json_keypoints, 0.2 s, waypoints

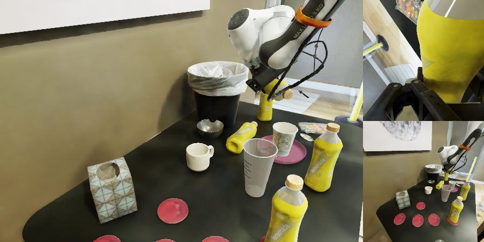R 540 -281 258, -8 -67 -74, 52 60 -61, 60. Camera 219 573 564, 61 -65 -46, -75 -66 -5
{"arm": {"points": [549.9, -200.8, 346.5, 519.3, -305.5, 282.5, 561.2, -257.2, 233.8]}}

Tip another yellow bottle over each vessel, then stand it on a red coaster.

{"arm": {"points": [547.7, -170.6, 366.9, 520.9, -252.0, 280.4, 545.2, -226.9, 259.0]}}
